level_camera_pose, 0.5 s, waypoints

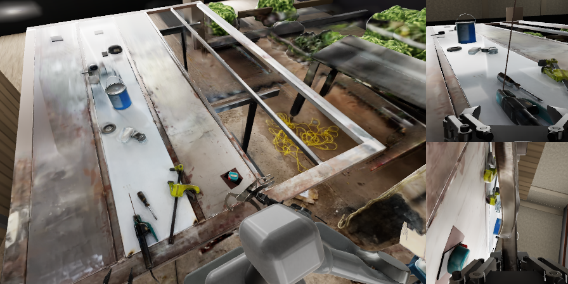R 200 1067 531, -83 8 56, -21 -96 -18, 17. L -396 1035 147, -5 24 97, 100 0 5, 89. Camera 1178, 0 77 64, 100 0 0
R550767383417508556479404482017 L401759287495524597600500505089

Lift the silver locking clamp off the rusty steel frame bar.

R550766383418507556479404482000
